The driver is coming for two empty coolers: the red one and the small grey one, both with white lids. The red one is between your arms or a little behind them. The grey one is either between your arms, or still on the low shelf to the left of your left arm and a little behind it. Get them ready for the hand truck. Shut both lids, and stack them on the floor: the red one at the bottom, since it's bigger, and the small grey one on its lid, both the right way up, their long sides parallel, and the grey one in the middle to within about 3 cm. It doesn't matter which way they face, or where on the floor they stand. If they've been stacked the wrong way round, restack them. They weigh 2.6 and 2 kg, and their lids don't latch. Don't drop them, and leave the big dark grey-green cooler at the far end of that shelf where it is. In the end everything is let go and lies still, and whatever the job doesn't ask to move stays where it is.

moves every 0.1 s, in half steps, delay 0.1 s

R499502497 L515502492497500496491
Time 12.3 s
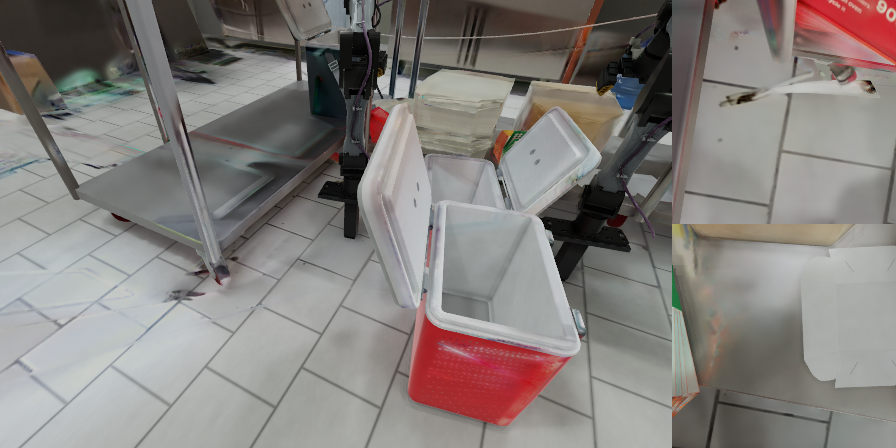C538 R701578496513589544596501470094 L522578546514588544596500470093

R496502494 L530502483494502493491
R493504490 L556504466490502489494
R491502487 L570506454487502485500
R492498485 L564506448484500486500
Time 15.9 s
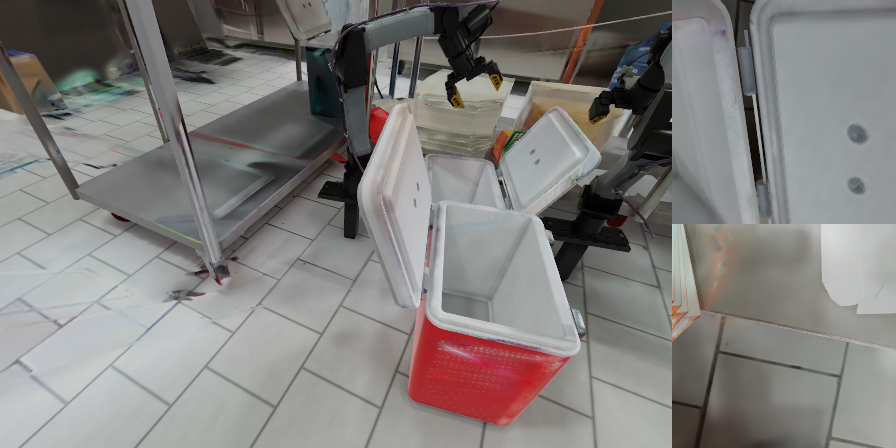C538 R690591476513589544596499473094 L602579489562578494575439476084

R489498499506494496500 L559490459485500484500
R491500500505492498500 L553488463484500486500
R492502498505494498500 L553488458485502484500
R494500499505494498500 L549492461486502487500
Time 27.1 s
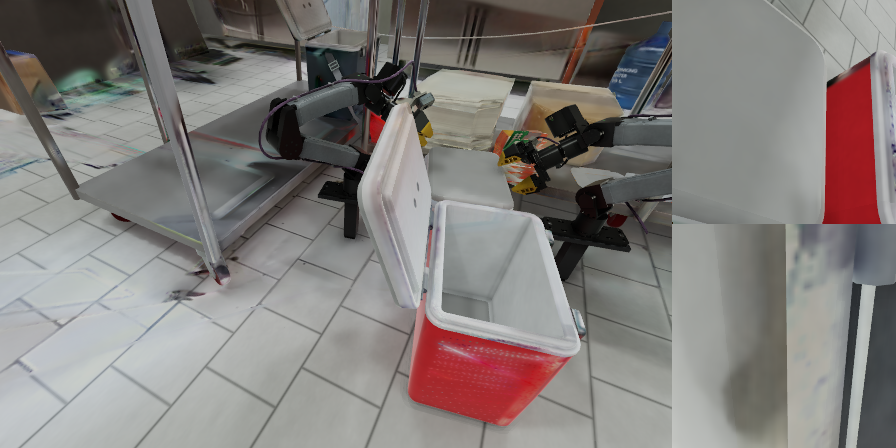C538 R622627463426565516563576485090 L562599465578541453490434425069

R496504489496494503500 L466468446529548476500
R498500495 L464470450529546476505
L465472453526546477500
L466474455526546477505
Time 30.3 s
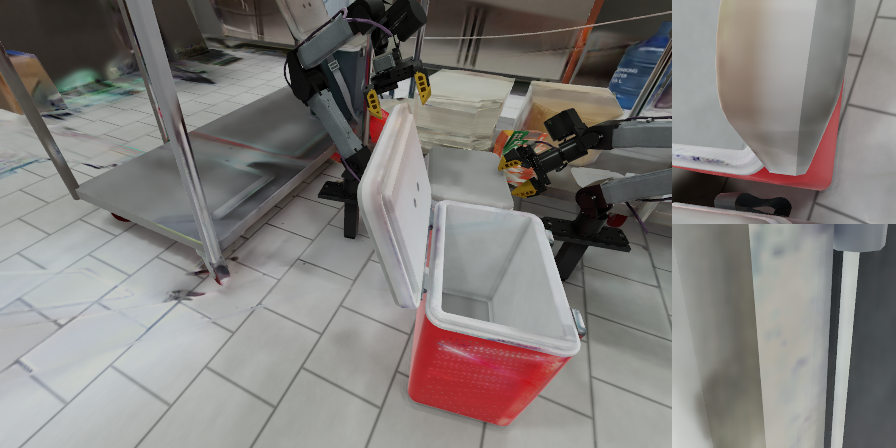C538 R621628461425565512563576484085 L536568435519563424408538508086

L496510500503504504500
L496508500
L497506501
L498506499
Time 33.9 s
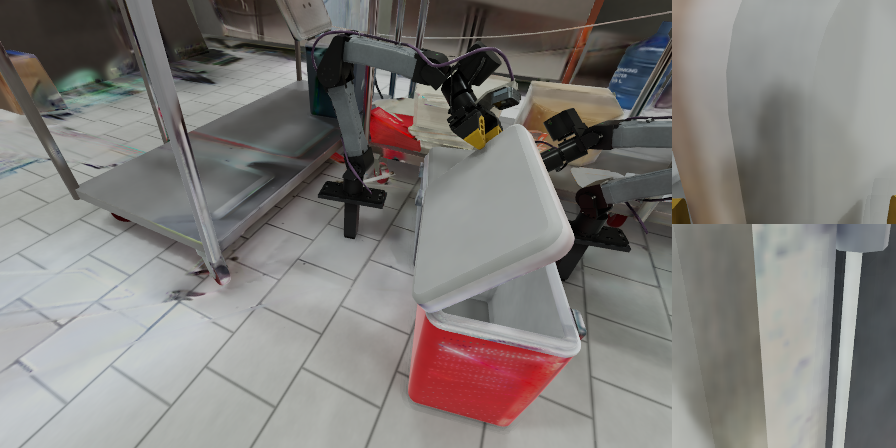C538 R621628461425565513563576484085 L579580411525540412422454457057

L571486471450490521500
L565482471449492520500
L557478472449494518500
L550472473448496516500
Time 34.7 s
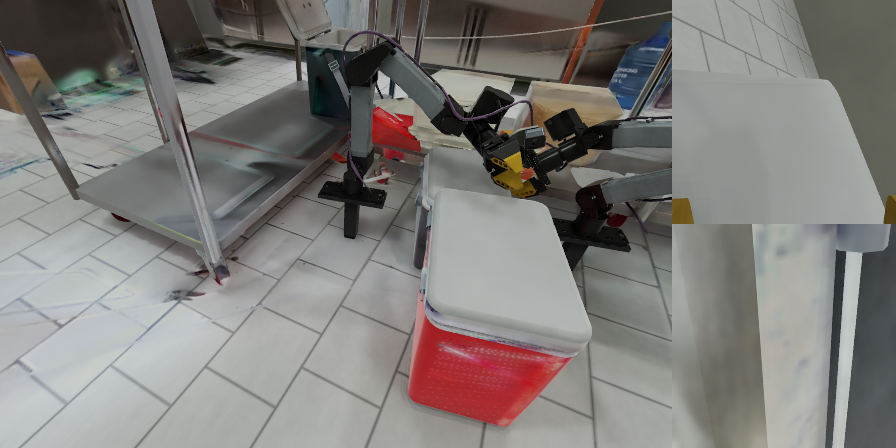C538 R621628461425565513563576484085 L598594406526519405456415471055

L539510496460492528493
L532508497464494525500
L518512495469496523482
L511514494475498521484
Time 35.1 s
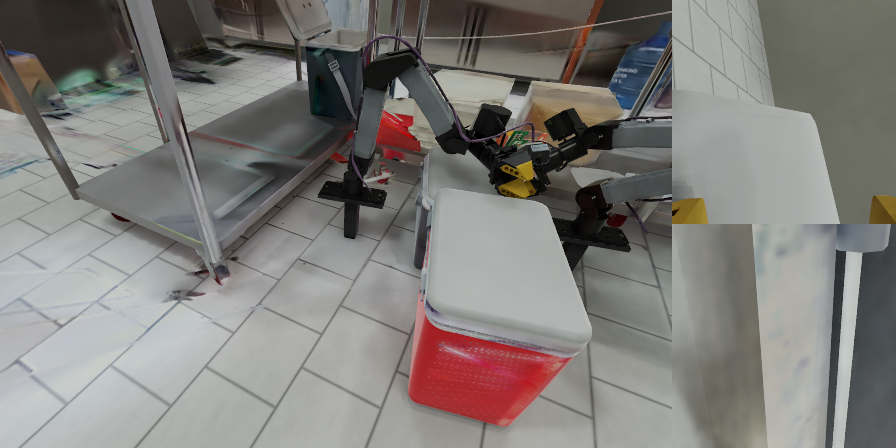C538 R621628461425565513563576484085 L605600406529508404476404485042

L503508493483500512462
L500504491489500506469
L493498492492496498488
L487488494494492495500
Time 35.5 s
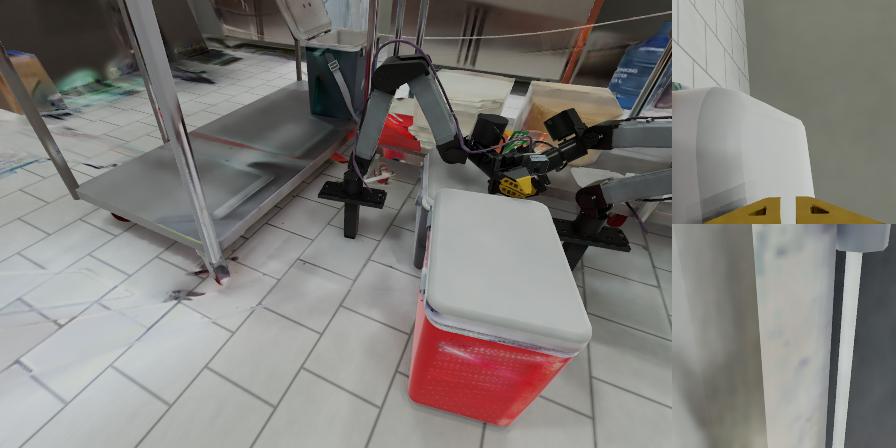C538 R621628461425565513563576484085 L606604407528505404486401491000

L473486496494484493500
L461482495495478491500
L445478494495474491500
L439476489495472491500
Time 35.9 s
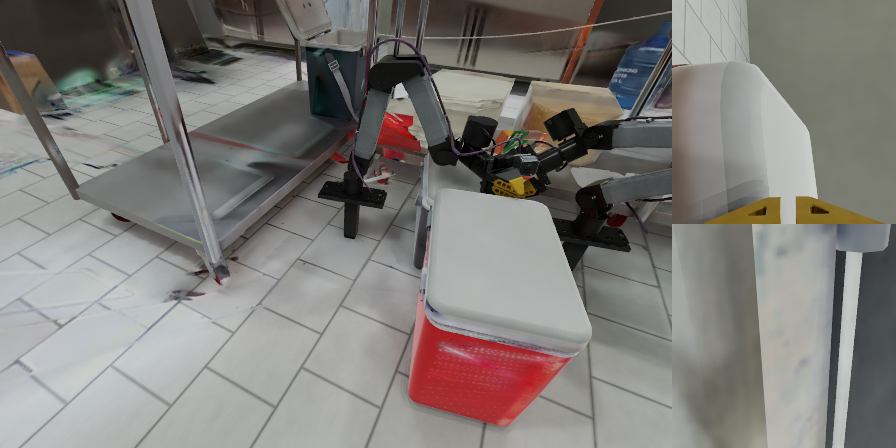C538 R621628461425565513563576484085 L602605409536505407487401490000

L434478489494472493500
L432482490496472494500
L431486492495474496500
L431490492496478498500
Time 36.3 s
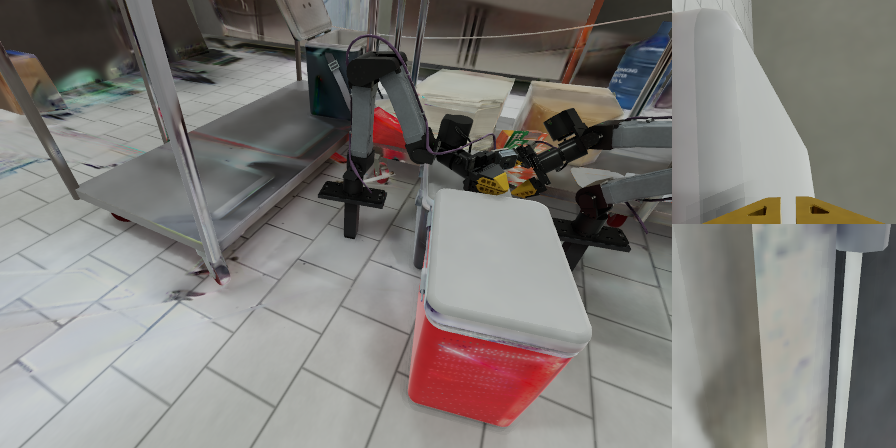C538 R621628461425565513563576484085 L594603410551503414485402488000

L441494490498484499500
L450498488497490501500
L465504486498496504540
L472506485500502504540
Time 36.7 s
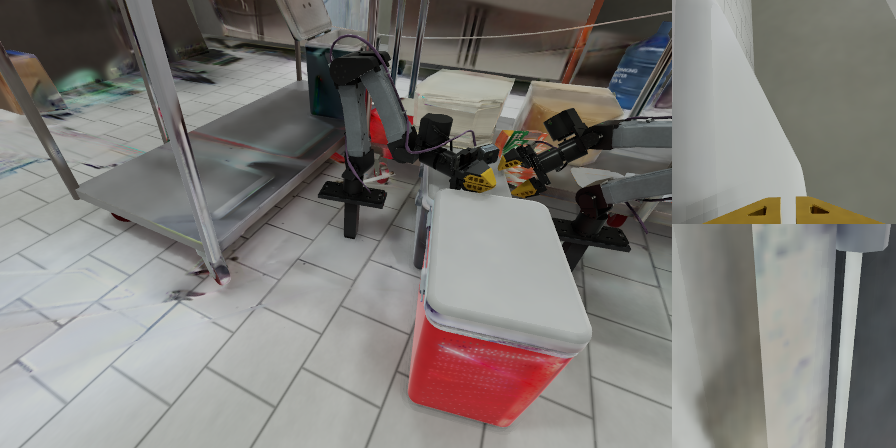C538 R621628461425565513563576484085 L588601411562500421484402487006

L474512481501506507538
L474526479502508510514
L474526479504510511507
L473528478504510511500
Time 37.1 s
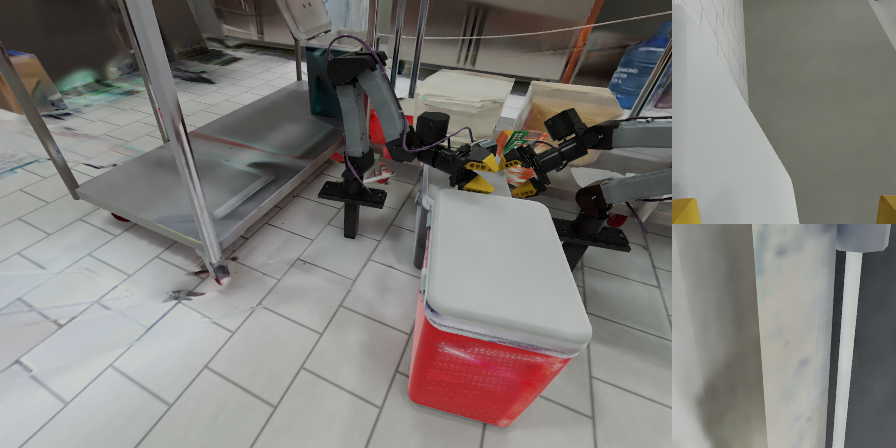C538 R621628461425565513563576484085 L588599412564497423482402488050

L473528478504512511500
L474528479504512511500
L473526478507514512506
L472524480511514514506
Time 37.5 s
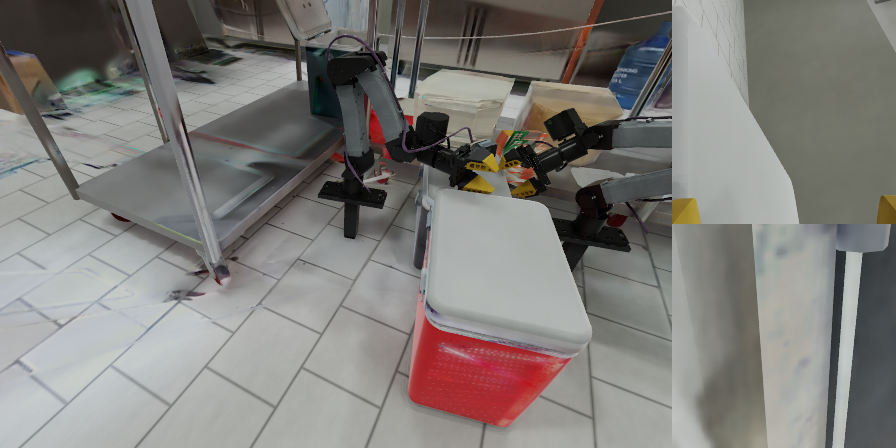C538 R621628461425565513563576484085 L588599412565497424482402488050

L467528485521516521506
L467532491529516527500
L463530498531516528505
L463526505530514525500
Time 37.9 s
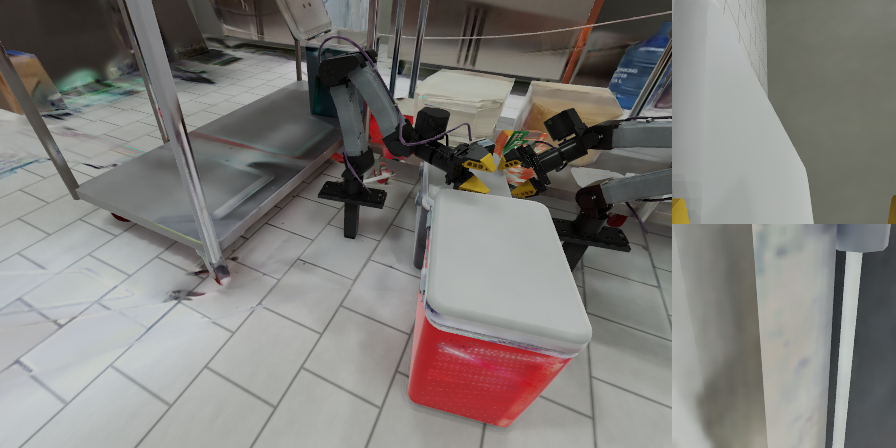C538 R621628461425565513563576484085 L585600412563507423488402481058

L466518511525512518500
L478500509518508509500
L484474515512506497500
L488452521508504488500
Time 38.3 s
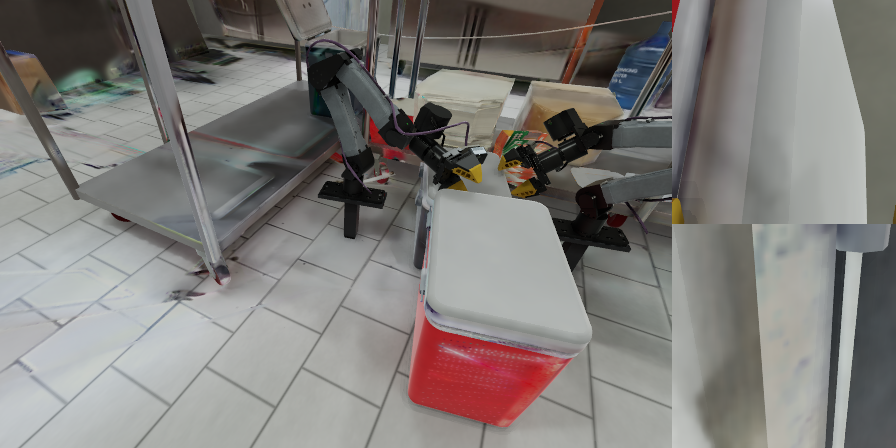C538 R621628461425565513563576484085 L579607414557526422500405469060

L498442519503500484500
L511438514498496481500
L524442509496494480500
L529444509496492480500
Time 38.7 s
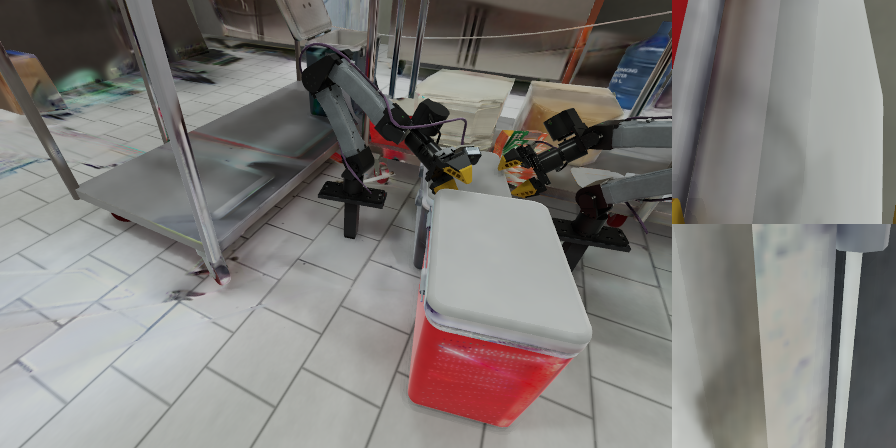C538 R621628461425565513563576484085 L574608415551532420502407464060

L532440508493490477500
L532438508493490477500
L529442509492490479500
L524452509493492481500
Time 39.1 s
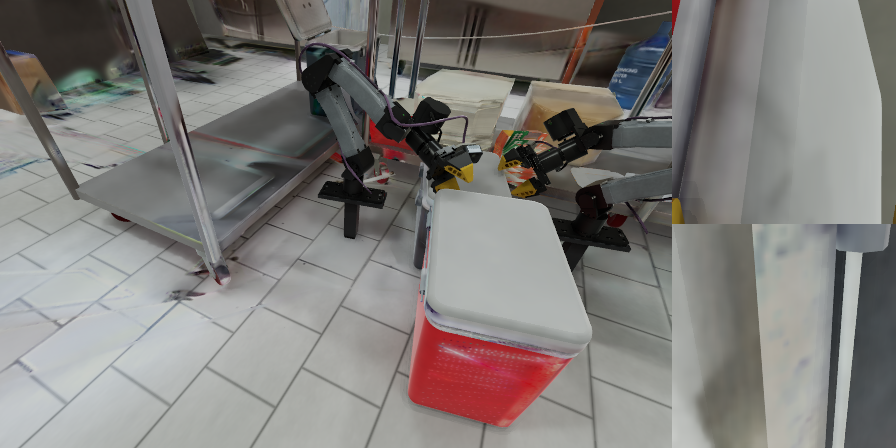C538 R621628461425565513563576484085 L575606415551532420501407464060

L517466506495492487500
L512480503498494490500
L506490501498496495500
L503494499
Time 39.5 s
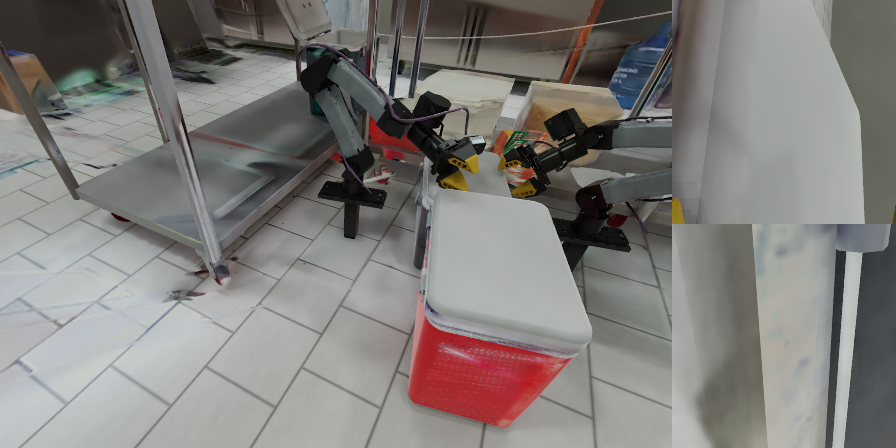C538 R621628461425565513563576484085 L577602416555527421496406465060

hold
hold
hold
hold
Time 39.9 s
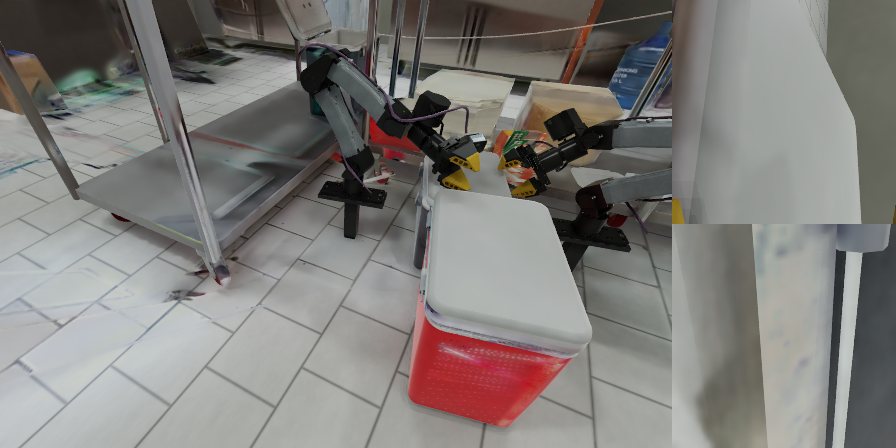C538 R621628461425565513563576484085 L578601416556526421495406466060

hold
R495502502498498504500 L489496510
R490504502498496508500 L480488519
R480502506499494515490 L455480530503504499500
R472504507500492520490 L436488536505504503500
R476502509498492519495 L444508531510506507500
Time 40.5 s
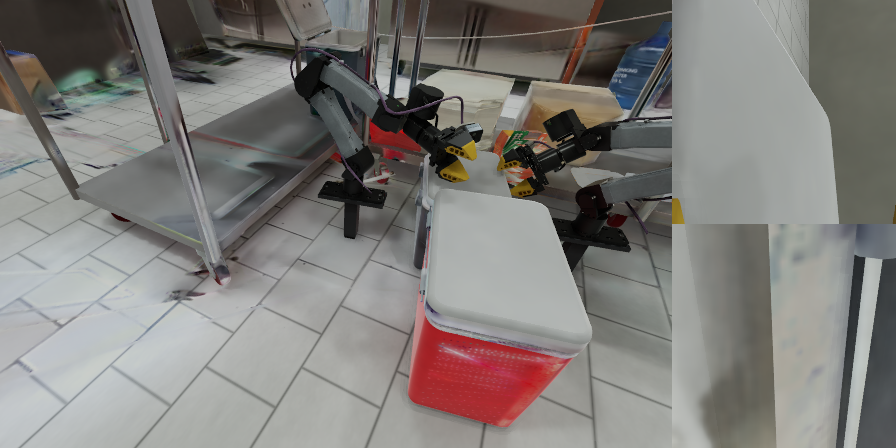C538 R620628462422562511561578486078 L574593419558519421489405470060

R475492510500494520492 L434528522514510513500
R473486510501496521492 L426544516518516517500
R473486510502498523500 L411542516517520519500
R476488509500500520500 L397540503517528517500
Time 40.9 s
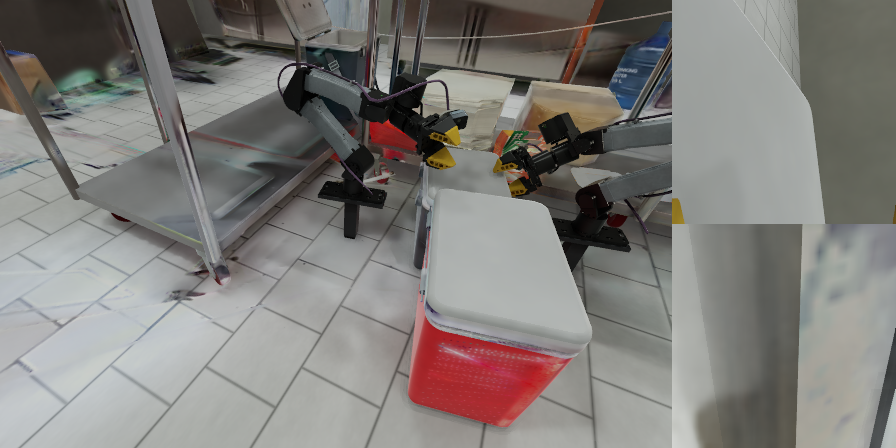C538 R616629463418556509555583489068 L566588424558516420485406470060

R478486505499500517500 L393546487517536519500
R480486504498498514500 L399550479518538522500
R487490500497498512500 L404558479522540524500
R492496498497500507500 L402556478521540521500
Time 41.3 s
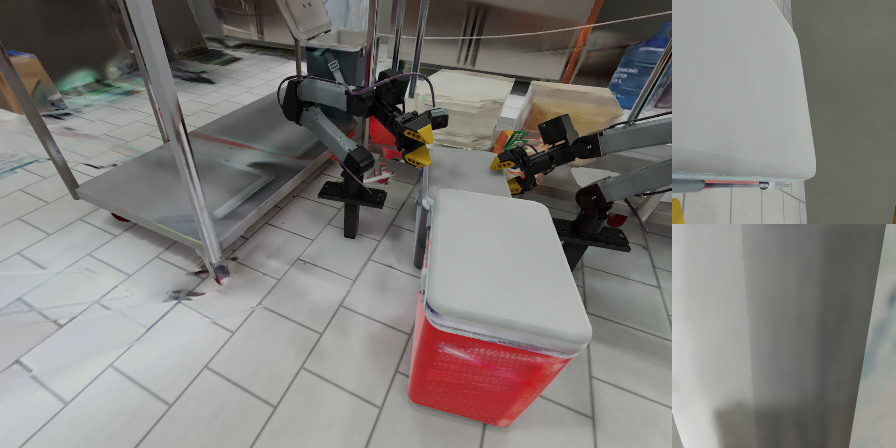C538 R614628464415551509550586490068 L551589423545519413481407470060

R495496497497500505500 L411550483518538517500
R495496497497498505460 L410550484519538516500
R495496497497498505460 L414550490519534516500
R491486500501498507460 L414548490517534515500
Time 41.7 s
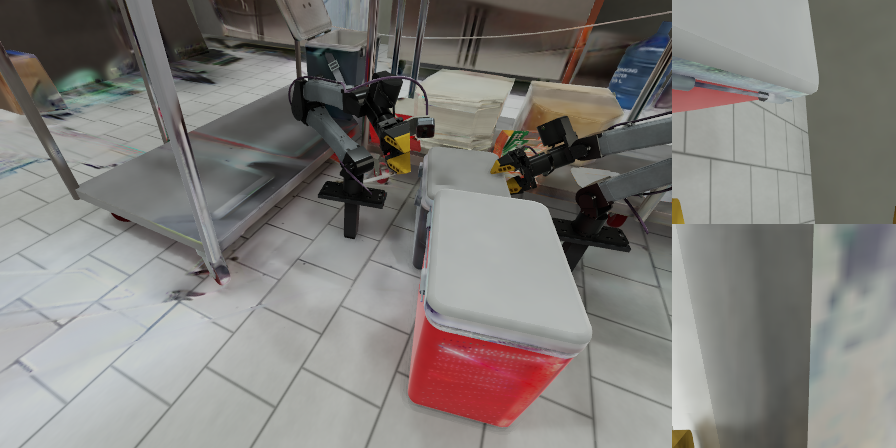C538 R614629464414551509550586488051 L537592419526525407479407469060

R494490499497498505460 L444542498516522512500
R494492499498498504460 L457544502516516512500
R494492499498498504460 L462546502518514513500
R494490499 L456544499516516512500
